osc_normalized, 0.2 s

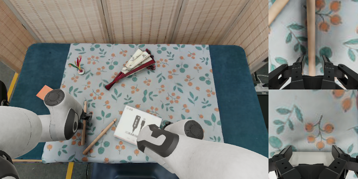R 307 -123 25, 4 17 -98, -95 30 1, 85. L 392 284 21, -1 0 -100, -7 100 0, 38. Camera 205 1 864, 40 2 -92, 2 -100 -1

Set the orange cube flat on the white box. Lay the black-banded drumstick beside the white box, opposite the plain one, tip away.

[0.000, 0.000, 0.000, 0.000, 0.000, 0.000, -1.00, -0.001, 0.000, -0.001, 0.000, 0.000, 0.000, 0.11]
